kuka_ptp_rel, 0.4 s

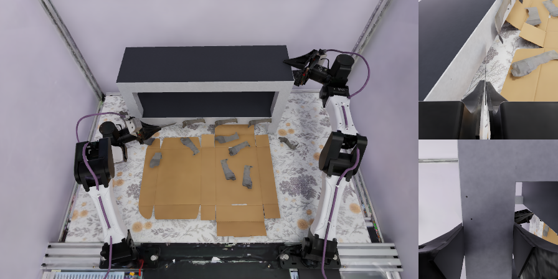R joints -12 142 130 12 -66 90, 614 -262 305, 59 81 1, 0 1 -100, 50. L joints 13 132 65 71 79 8, 485 243 101, 38 -92 0, -90 -37 -23, 2. Camera -113 9 977, 52 2 -85, 0 -100 -2

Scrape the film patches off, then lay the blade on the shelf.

R: PTP_REL {A1 0.08, A2 -0.06, A3 -0.11, A4 0.05, A5 0.08, A6 0.00}
R: GRIP(8.3)
L: PTP_REL {A1 -6.34, A2 -1.69, A3 -1.47, A4 -1.58, A5 -5.79, A6 1.08}
L: GRIP(0.0)
